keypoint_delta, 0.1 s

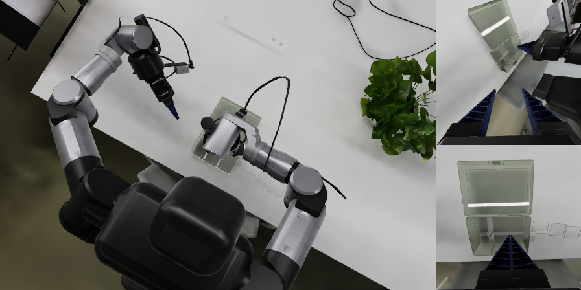R 18 1414 230, 6 99 11, 87 0 -49, 1. L -151 1325 328, 42 68 -60, 34 -73 -59, 62. Camera 1491, -1 99 17, 100 1 0

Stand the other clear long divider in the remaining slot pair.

R497505494508500505500500509 L500500500501497497498504503
